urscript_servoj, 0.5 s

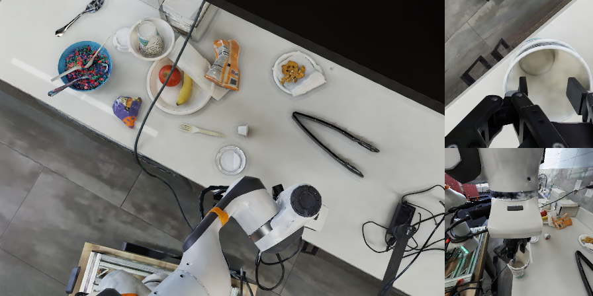R joints -27 -13 -15 -139 -4 127 17, 335 -304 142, -2 1 -100, 83 56 -1, 47. Camera 230 -147 1392, 19 4 -98, 23 -97 1
servoj([-0.4652, -0.2299, -0.2656, -2.4342, -0.0743, 2.2110, 0.2895])
rq_move(120)

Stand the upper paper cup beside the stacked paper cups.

servoj([-0.4648, -0.2434, -0.2678, -2.4622, -0.0767, 2.2435, 0.2910])
